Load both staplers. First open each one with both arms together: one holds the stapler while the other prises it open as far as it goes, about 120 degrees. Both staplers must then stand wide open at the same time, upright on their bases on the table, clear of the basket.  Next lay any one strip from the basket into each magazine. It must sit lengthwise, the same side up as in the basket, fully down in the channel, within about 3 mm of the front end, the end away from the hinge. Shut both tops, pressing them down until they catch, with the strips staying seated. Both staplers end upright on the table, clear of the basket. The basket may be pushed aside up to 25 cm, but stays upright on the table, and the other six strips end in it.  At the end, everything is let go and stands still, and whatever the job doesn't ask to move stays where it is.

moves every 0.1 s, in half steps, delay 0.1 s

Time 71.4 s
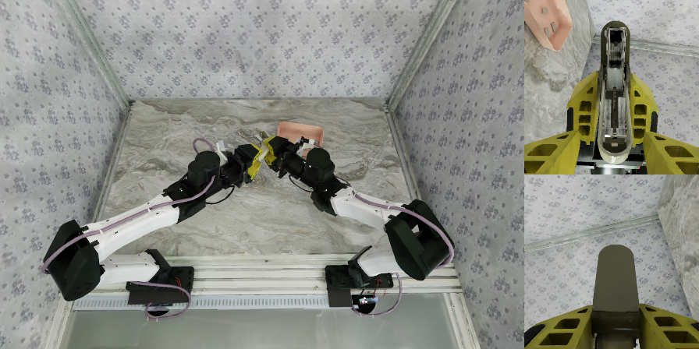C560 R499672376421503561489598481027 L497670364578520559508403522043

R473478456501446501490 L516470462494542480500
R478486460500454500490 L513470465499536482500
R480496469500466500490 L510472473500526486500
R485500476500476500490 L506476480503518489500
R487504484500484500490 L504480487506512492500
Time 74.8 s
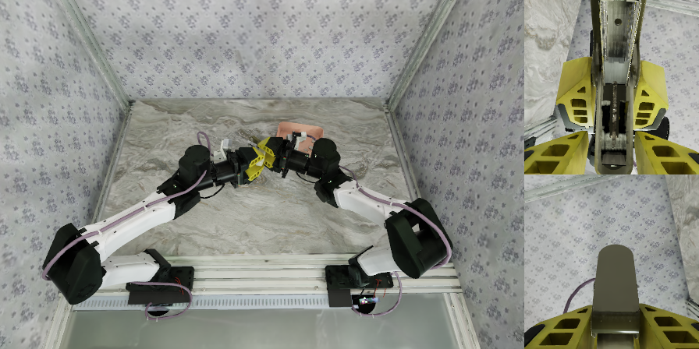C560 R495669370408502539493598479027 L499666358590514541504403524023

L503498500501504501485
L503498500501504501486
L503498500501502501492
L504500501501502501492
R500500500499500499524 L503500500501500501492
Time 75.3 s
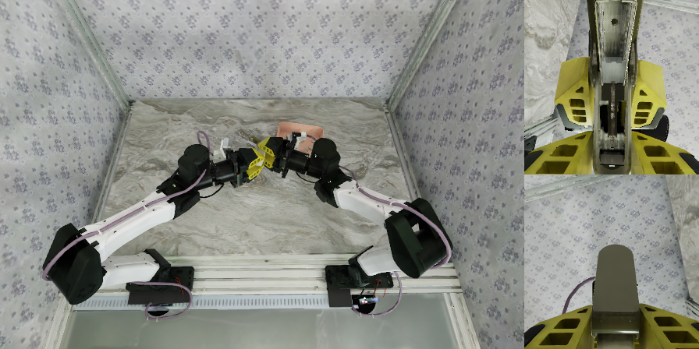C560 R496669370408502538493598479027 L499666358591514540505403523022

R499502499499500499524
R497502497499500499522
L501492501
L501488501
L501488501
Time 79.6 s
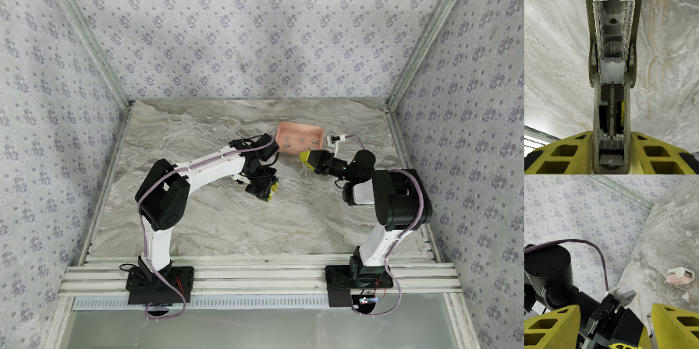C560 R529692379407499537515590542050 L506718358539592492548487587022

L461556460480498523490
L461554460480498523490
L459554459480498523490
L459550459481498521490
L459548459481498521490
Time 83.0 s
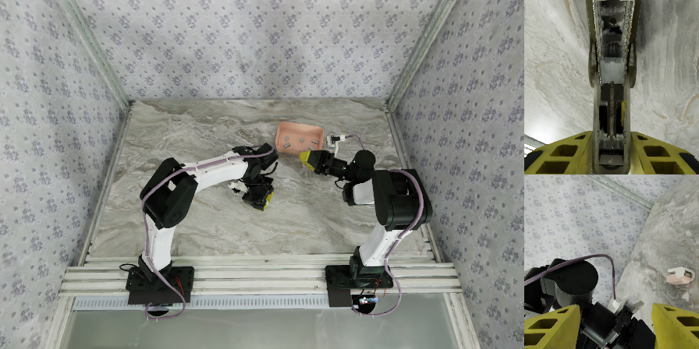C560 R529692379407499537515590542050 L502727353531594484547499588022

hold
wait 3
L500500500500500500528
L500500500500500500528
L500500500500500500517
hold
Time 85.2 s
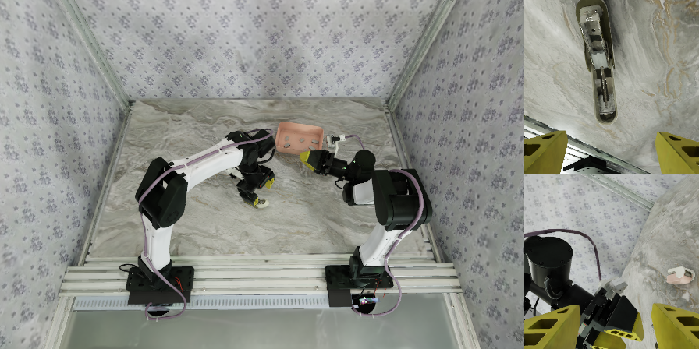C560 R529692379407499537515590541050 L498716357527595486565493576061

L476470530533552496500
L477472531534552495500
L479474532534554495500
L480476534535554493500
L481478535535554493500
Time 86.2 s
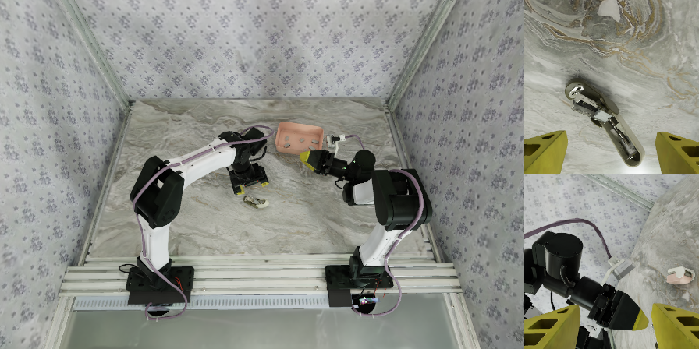C560 R529692379407499537515590541050 L490720365523597498595478522061

L488472542540554492500
L490470544540554492500
L490470544541554490500
L490470544541554490500
L490470544541554490500
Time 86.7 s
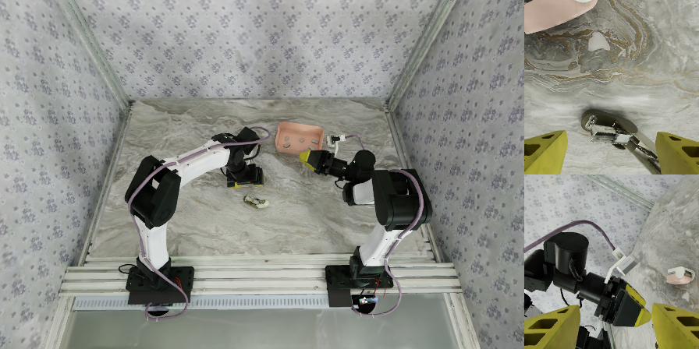C560 R529692379407499537515590541050 L486723369525597504596476490061

L494468545541554490500
L494468545541556490500
L496468544541556490500
L496468544541556490500
L497466545542556489500
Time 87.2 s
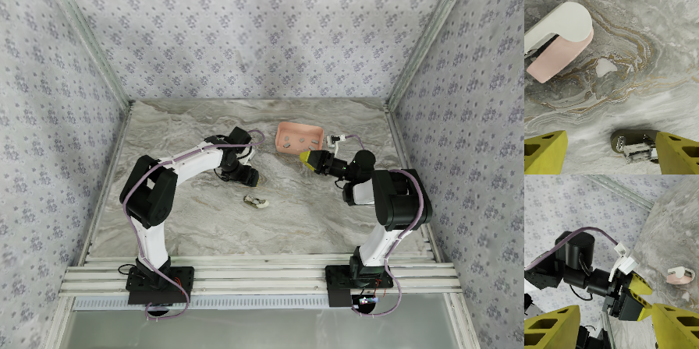C560 R529692379407499537515590541050 L482725374528596510589479459061

L498464544542556489500
L501464544541556487500
L504462541541558485500
L508462540541558485500
L507462538538558485500
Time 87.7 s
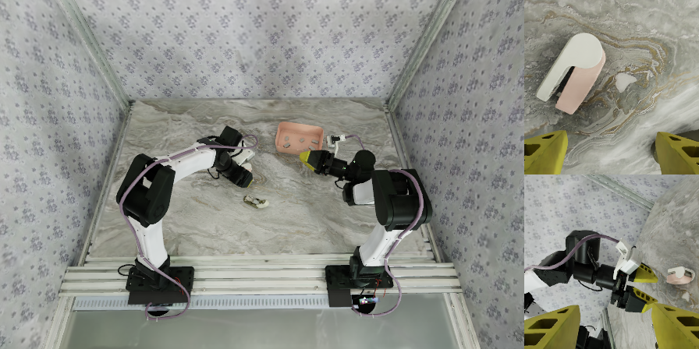C560 R529692379407499537515590541050 L478728380531594516572487432061

L510460538538560485500
L510462538538558485500
L510466533535552485500
L511472526531546486500
L514474523527542487500
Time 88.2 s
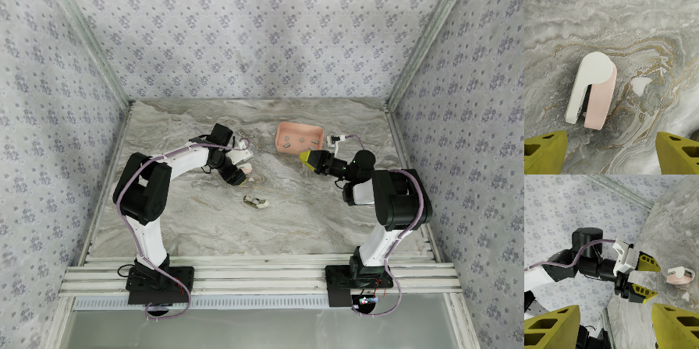C560 R529692379407499537515590541050 L475728385538590520550498414061

L514474523526542486500
L513476521521536487500
L513480518518530487500
L513482516517526489500
L515484513513520487500
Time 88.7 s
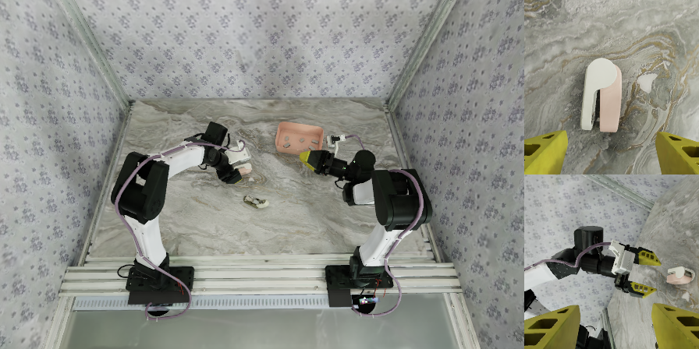C560 R529692379407499537515590541050 L474727387542588521535505407061

L516484510510516487500
L516486507507512487500
L516486507506510489500
L516486507506508489500
L511488506504506490500
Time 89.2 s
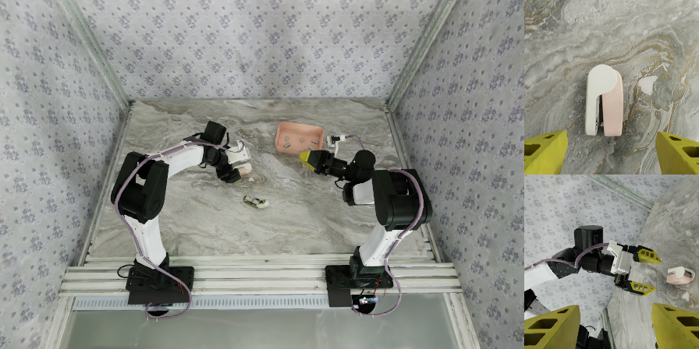C560 R529692379407499537515590541050 L475726388545587521531507405061

L510492504503504494500
L506494503
L503498500
hold
hold
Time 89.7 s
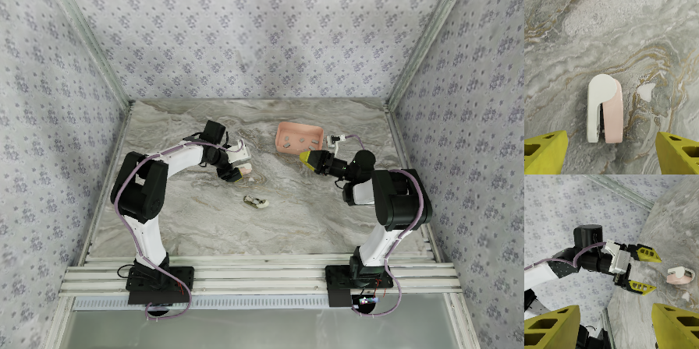C560 R529692379407499537515590541050 L476725388548585521529507405061

hold
L497502503
L493506504
L491518506
L489528508499500501500
L493536507
L497538506
L501534504
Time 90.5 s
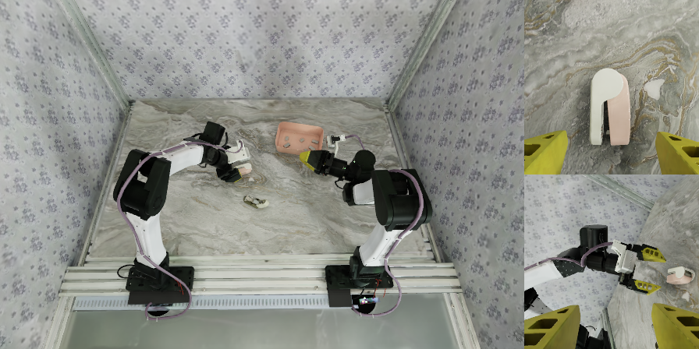C560 R529692379407499537515590541050 L475730390548585521529507405061

L501524501
L503522500
L504520499
L507522499
L506522497
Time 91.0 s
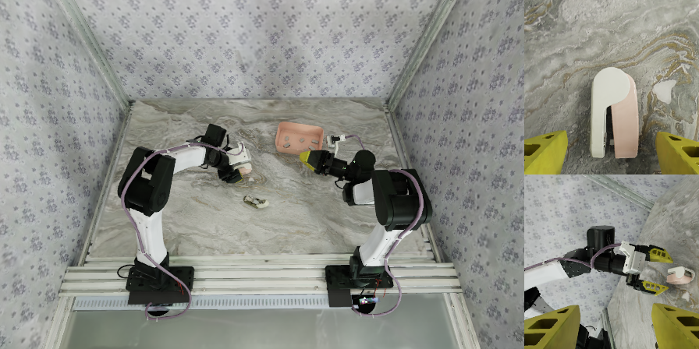C560 R529692379407499537515590541050 L476733391548585521529508405061

L507520496
L504516496
L504512496497498503495
L503510494497498503495
L503508494497498503494
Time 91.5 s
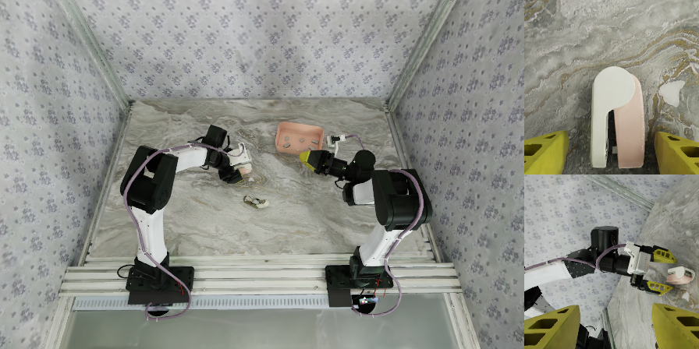C560 R529692379407499537515590541050 L476735392548585521529508405057

L503506494497498503494
L503506494499498501494
L501506496499498501494
L500504497499498501494
L497504497499498501494
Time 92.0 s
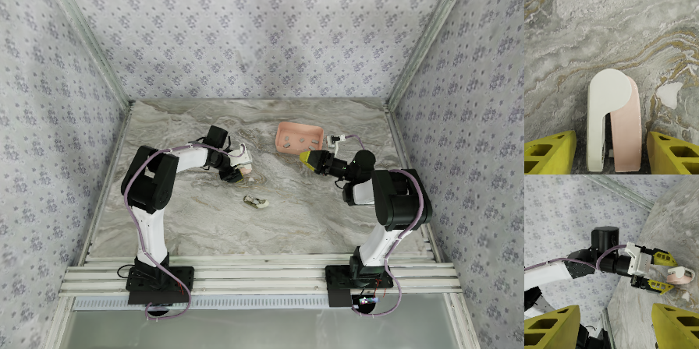C560 R529692379407499537515590541050 L477736391548585521529507404046

L496504499499498501494
L496504499499498501494
L496504499499498501494
L496504499499500501494
L497502500500500503494
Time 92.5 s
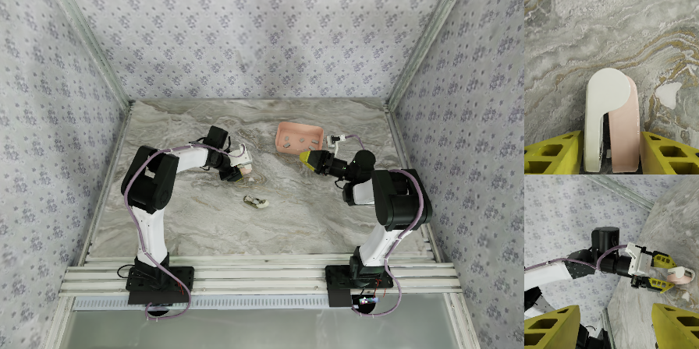C560 R529692379407499537515590541050 L476736391548585521529506405035

L497502500500500503494
L497500500500500503494
L499500499499500501494
L499500499499500501494
L499500499499500501495
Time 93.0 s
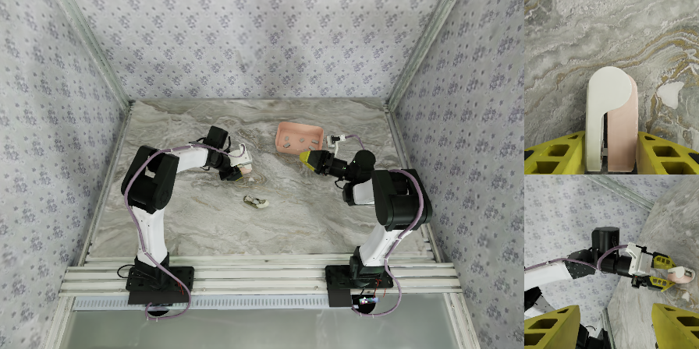C560 R529692379407499537515590541050 L476736391548585521530507405030

L499500499499500501495
L500502497499500501507
L499500499
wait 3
R490500493500496500505 L500490500
R480500483500492500505 L500482500
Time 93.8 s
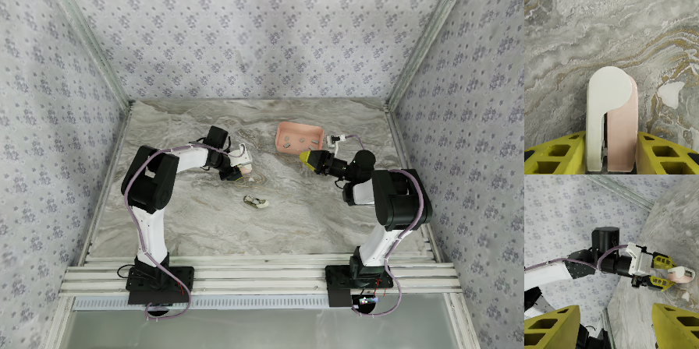C560 R529692379407499537515590541052 L476736391547585521530507405030

R459500464500482500500 L500462497
R441500446500476500500 L500444497
R442498445501474501500 L501436499
R441494440503474500500 L504418493509506497500
R440488442504474501500 L507402490516510496500
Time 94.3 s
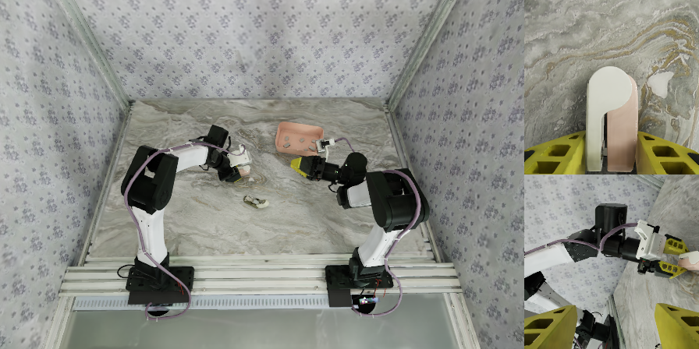C560 R520694371403500525510591540055 L475735388544589515530502405030

R431486433507472501500 L511388489520512494500
R448486447507478501500 L511400497521512493500
R452486449507478501500 L509410483521516496500
R448484447507478501500 L507418470523518500500
R435484435507472501500 L506414455524522502500
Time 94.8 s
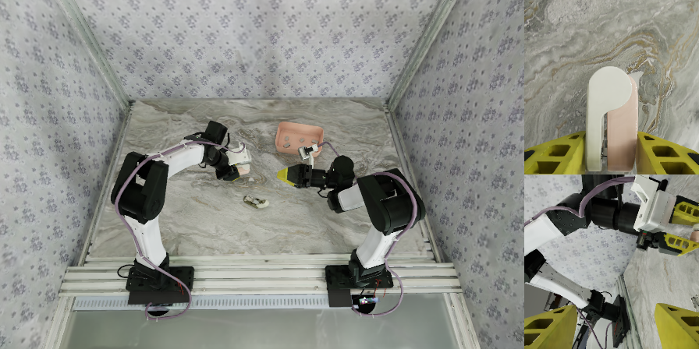C560 R508694361400500508503591541055 L475724384543588517524507403030

R449484449506478503500 L503428460521520499500
R454486456506482503500 L499434450521522502500
R454488459506482503500 L496440442521524504500
R448488453506478503500 L496438431520526506500
R455488463506482503500 L499428428524530504500
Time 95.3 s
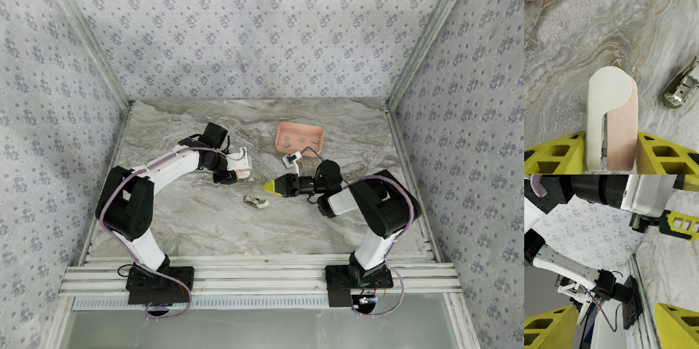C560 R497693349400500491496591541055 L475714373542589519510516402030

R466486480506488503500 L496426431525530506500
R472488491506492503500 L493434431523528506500
R479490498506496503500 L493438428523528506500
R486494503 L492442429521528507500
R490496507 L492446432520526506500
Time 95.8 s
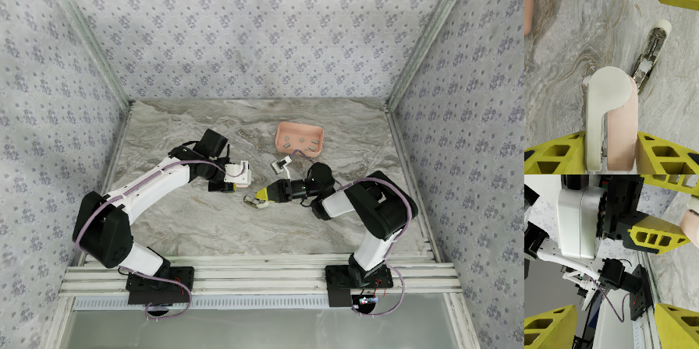C560 R494692345401499484492590542055 L475703359541589521492526404030

R490496510 L492456452517520503500
R490496510 L492464460514516503500
R490496510 L492470466514514503500
R491496508 L495470466513514501500
R494496506 L494468472514512500500
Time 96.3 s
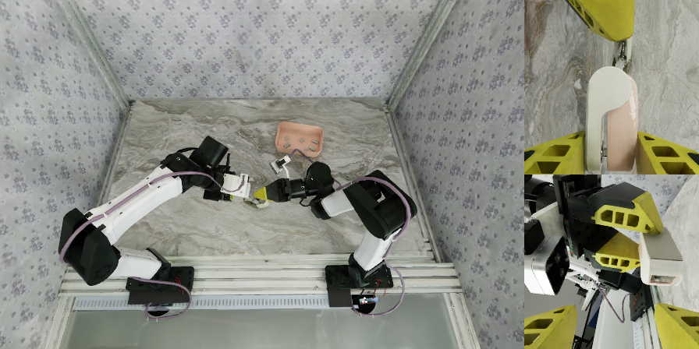C560 R493692345401499484492590543055 L475698351539590521480531407030

R499498504 L494470477514510497500
R499498504 L496472482513508496500
L497472483513508496500
L497474483511508497500
L499474482510508496500
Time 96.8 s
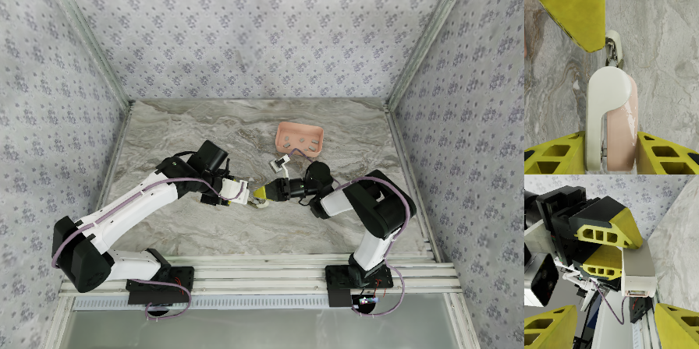C560 R492692346401499485492590544055 L474696347538590522475533409030

L499474487511508494500
L499474493510506493500
L500476497511504492500
L503478500510504493500
L503478500511504492500
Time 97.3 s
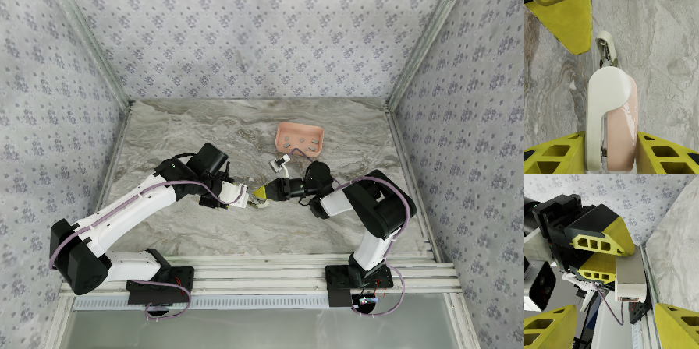C560 R492692346401499485492590544055 L474695345537590522473533409030

L503478500511504492500
L504480501509502492500
L506488503506502494500
L506498506
L506500506
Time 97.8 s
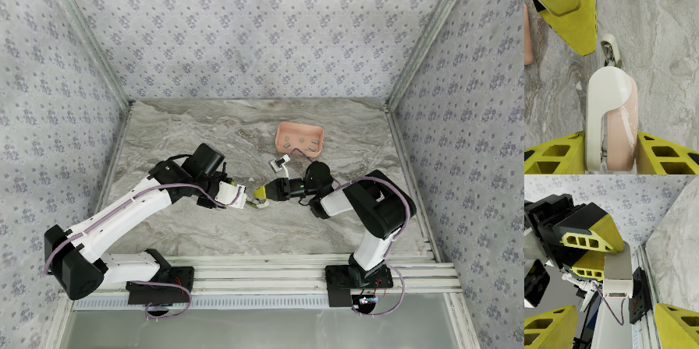C560 R492692346401499485492590544055 L473693345540589524473537411030

L506500506
L504498504
L504500501
hold
hold
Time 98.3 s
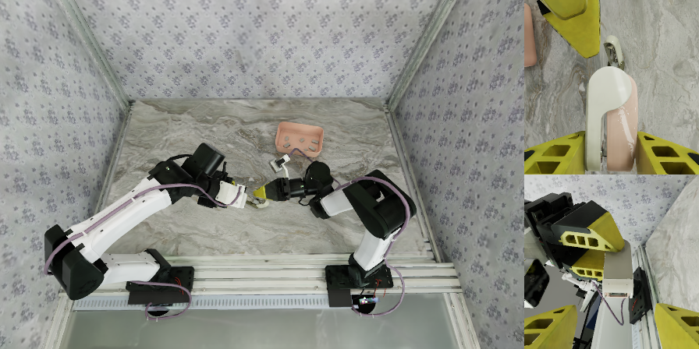C560 R492692346401499485492590544055 L474692346541588526473538412030

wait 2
R493502499
R486502497499504499500
R470502496499506499500
R458504497497510497500
R453504501497510497500
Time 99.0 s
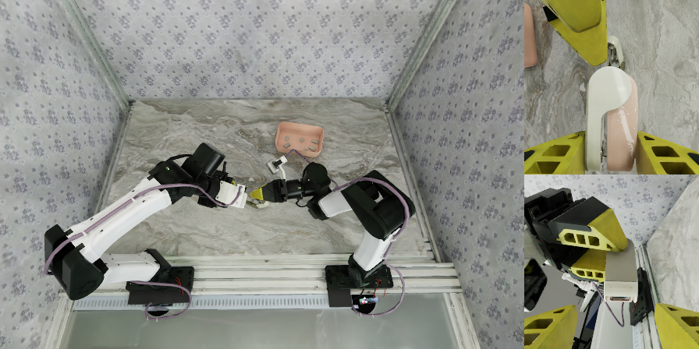C560 R488691344401498485492589544055 L474692346541588526473538412030

R455504505497510497500
R469508511496510496500
R479512513494508497500
R489514511493508496492
R494512508496506496492
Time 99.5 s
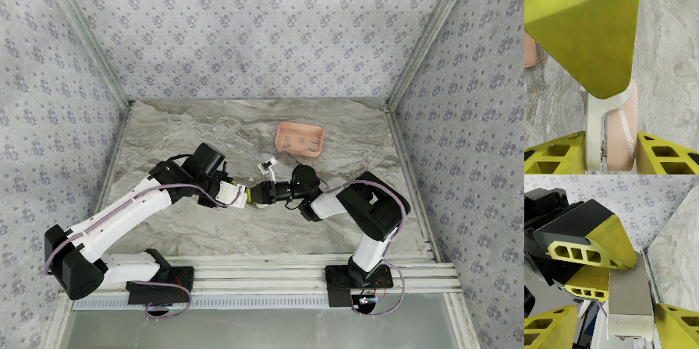C560 R482691344401498488493589545052 L474692346540588526473538412030

R499506507497504497484
R500504506497502497484
R501504504497502497484
R500504503499502499484
R501500501500500500484
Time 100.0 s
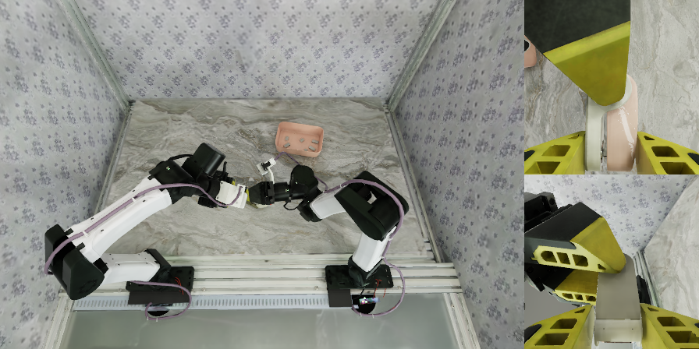C560 R481692344401500489495590543027 L474693345541588525473538411030

R501496501501500501484
R501496501501500501492
R501496501501500501492
R500496500501500501492 L500500500500500500540
L500500500500500500540
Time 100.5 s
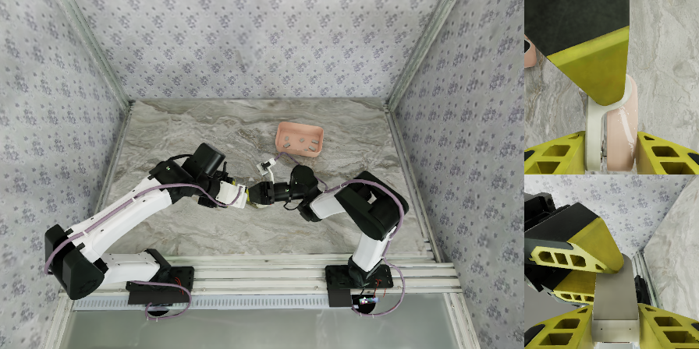C560 R481692345401500490495590543027 L474693345541588525473538411047

L499498501500500500528
L499498501500500500507
hold
hold
hold
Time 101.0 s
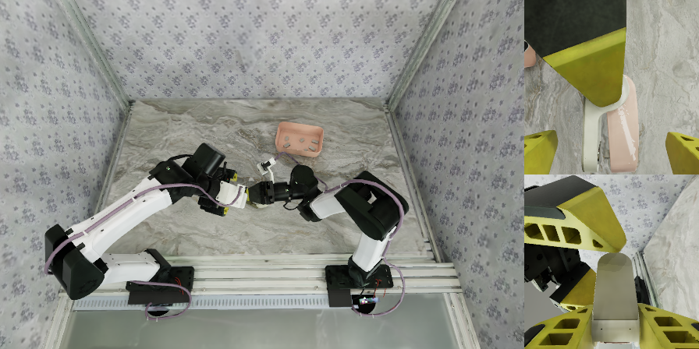C560 R481692345401500490495590543027 L474693345541588525473538411076

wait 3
R503496500 L503496500494500497500
R506494503 L504494501490502496500
R511488506504502501490 L510488504476506490500
R516484507506502503490 L514478509468508484500
R520478509507502504490 L517472506461508480500
R523474509508502506490 L518474496455512477500
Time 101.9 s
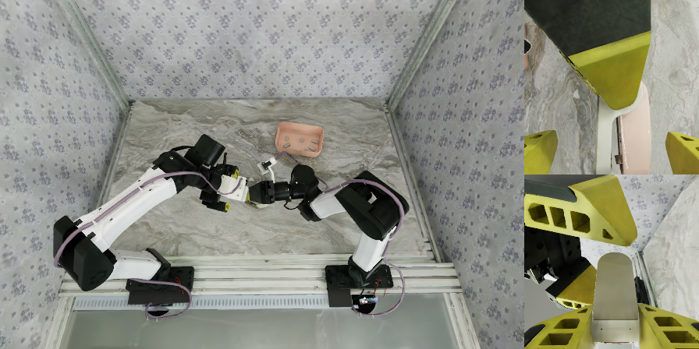C560 R482692346400500491496590543027 L476692349546588513475527407076

R524468507511502506490 L518474487451510476500
R524468504511502506490 L518474485449510474500
R524468504511502506490 L520472480449506474500
R524470504511502506490 L519470479448504473500
R524474504510502504490 L517468480448502473500
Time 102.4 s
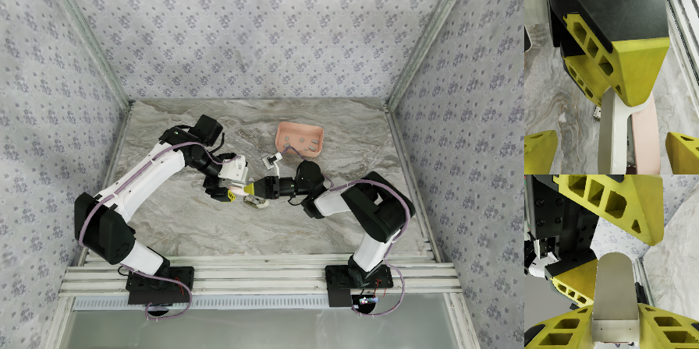C560 R486688348400497493494588547027 L480689351558580488475504403076

R527474504510502504490 L517468483448498473500
R525472503511502506490 L517466483448496473500
R525474503511502506490 L518466482446492471500
R525474503510502504490 L518464485446488471500
R525474503510502504490 L518462487446484471500
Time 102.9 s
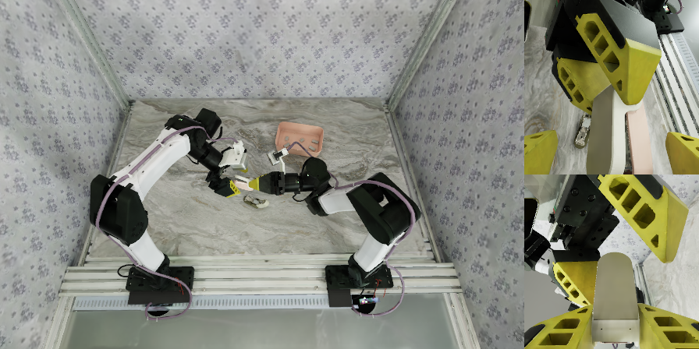C560 R489685351400495494493586551027 L484686352570565471477482404076

R527472502510504504490 L520460492445480473500
R525474503510502504490 L520460494445478473500
R525476503510502504490 L520462497445476473500
R525476503510502504490 L518468502446474474500
R524476502510504504490 L518474504449472477500
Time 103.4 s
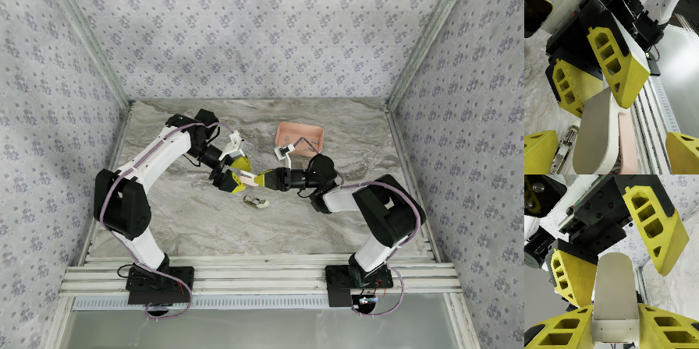C560 R493682353400494496492583555027 L488681352583545466485459410076

R523472500510502504490 L517472506455472477500
R521474502510502504490 L514464506463474477500
R520478500507502504490 L514454506472476477500
R518480502506502503490 L513452507477478480500
R517480500506502503490 L513456510479480481500
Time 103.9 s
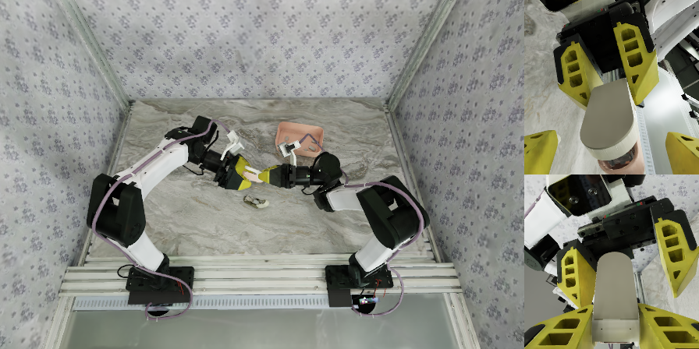C560 R496679354400492497492580559027 L490681353591530472496439421076

R516478501506502503490 L513460510480480483500
R516478501506502503490 L513462507483480483500
R516478501504502504490 L513460507485480484500
R517476503504504504490 L513456510487480484500
R517472503506504506490 L517454511487476484500
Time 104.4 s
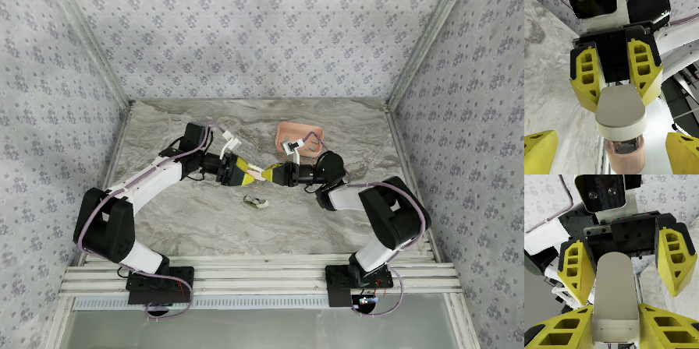C560 R498677355400491497491579561027 L492679354596521482502429430076

R518472504504504504490 L517458511486472486500
R517474503504502504490 L515460513489470489500
R516476501 L513460518493472490500
R511478500 L508464517500478492500
R508482500 L504472516503482494500
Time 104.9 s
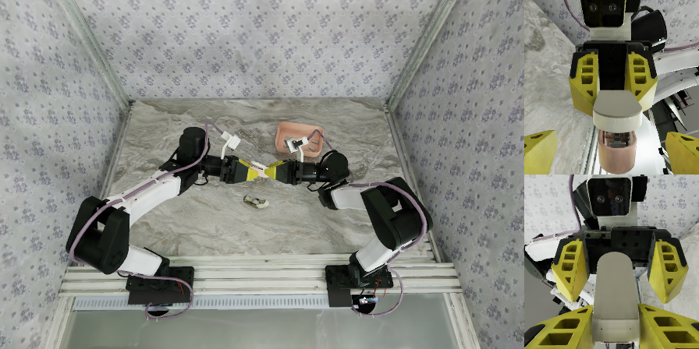C560 R500676356401490498491577563027 L494676355599514491506421439076

R506482500 L501478510506486494500
R506482500 L501482507507490496500
R504482501 L501484504509492497500
R504484501 L501484504509492497500
R504486501 L500486503507492499500
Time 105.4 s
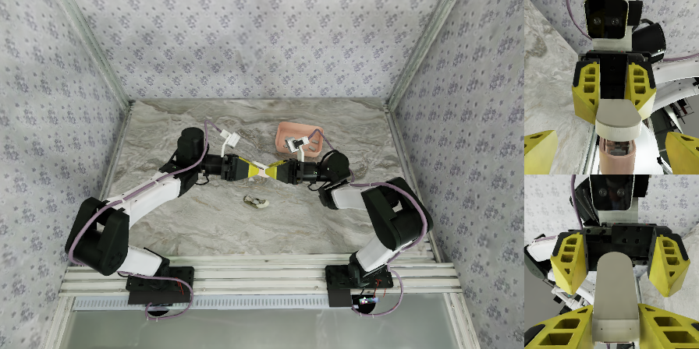C560 R500674356401489498490577563027 L495674356599513495507421439076

R504492501 L500492503506494500500
hold
hold
hold
hold
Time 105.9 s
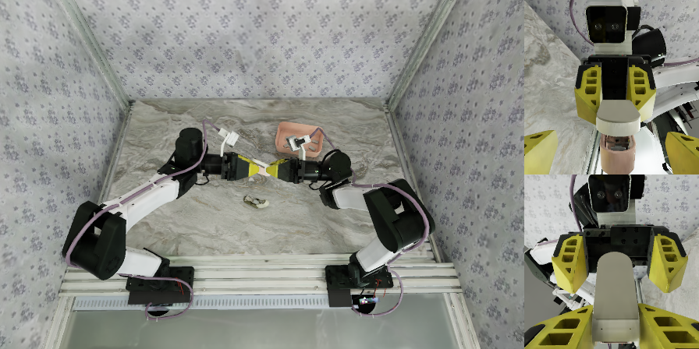C560 R501673356401489498490577563027 L495673356599513498509422438076

hold
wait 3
L500502497500500500492
L500500494500500497492
L500498492500500497484
L500492492503498497484
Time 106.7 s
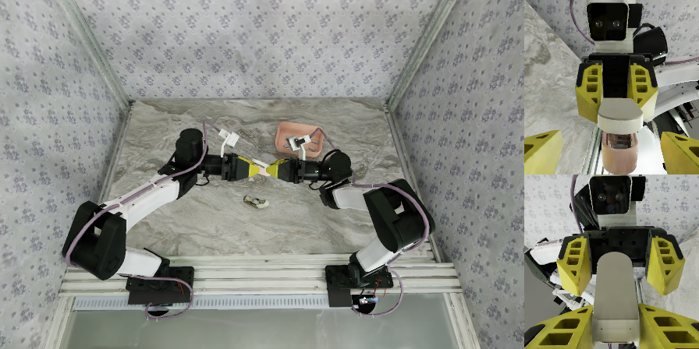C560 R501673356401489498490577563027 L495674355599513497509422438063

L501486496504498496484
L500484500504498496484
L500488503501498496484
L500490503500498497484
L500490503500498497484
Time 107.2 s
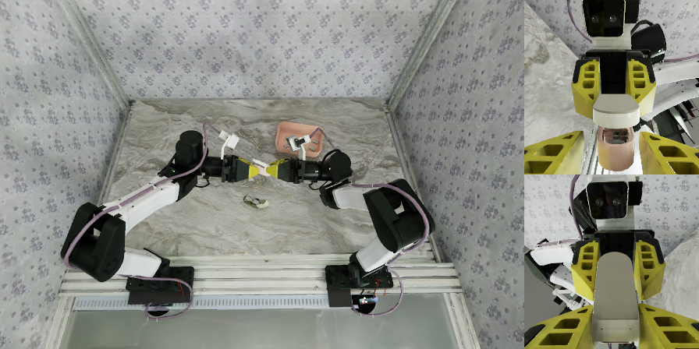C560 R501673356401489498490577563027 L495674355599512498508423437032

L499492501500498497484
L499494501499498499484
L499496501500498500486
L499496501500498500492
L499496501500498500492
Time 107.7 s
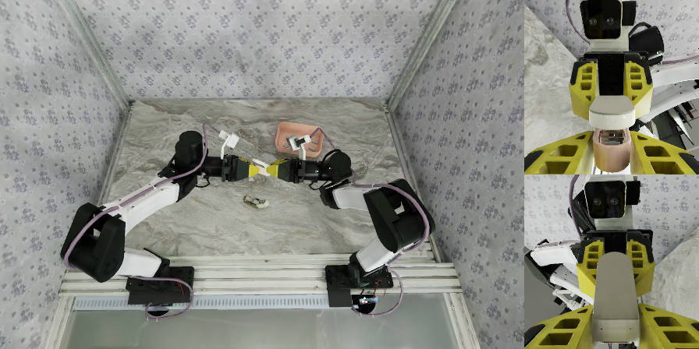C560 R501673356401489499490577563027 L495673355599512498508423437022

R499500504499504501490 L499496504499496496492
R499500507496506501490 L497498506497496494490
R500500517490514504490 L497498514493490487490
R500498525484520507490 L497500520487486482490
R501498535479528510490 L497500525482480476490
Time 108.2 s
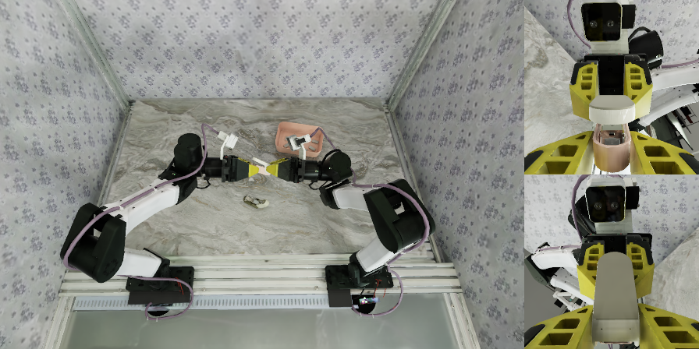C560 R501673357401488501491579561027 L495673355600507502507421439022

R503498542473534513490 L498502530478476472490
R504502547469540514490 L498504533472472469490
R507504550466544517490 L498506533469470469490
R508504548465544518490 L500504534468466470490
R511502551465546518490 L500502534466462472490
